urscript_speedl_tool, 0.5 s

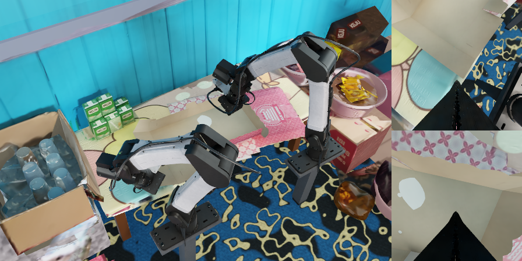R 122 1063 1022, -17 97 16, 80 4 60, 0. L -132 1016 684, 22 86 46, 87 4 -49, 0. Camera 1095, 0 75 66, 100 0 0

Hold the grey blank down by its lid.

speedl(in_tool([-0.001, 0.001, 0.000, 0.00, -0.01, -0.01]), a=5) # right
rq_move(255) # right
speedl(in_tool([0.000, 0.001, 0.000, 0.00, 0.00, 0.00]), a=5) # left
rq_move(255) # left
